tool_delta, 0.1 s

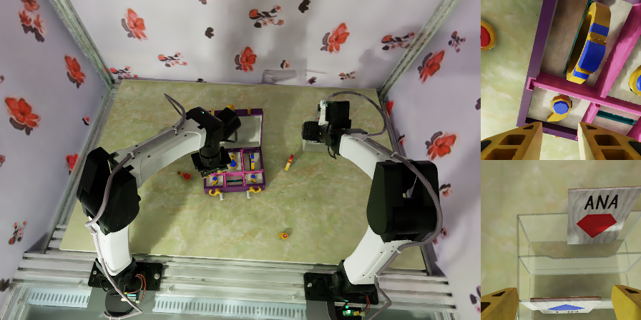R 280 711 498, 2 75 66, 100 0 -4, 64. L -76 698 327, -1 100 -2, 93 1 36, 25. Camera 784, 1 88 47, 100 -1 0

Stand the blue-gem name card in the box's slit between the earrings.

R503500501501501500501 L500500500500500500499
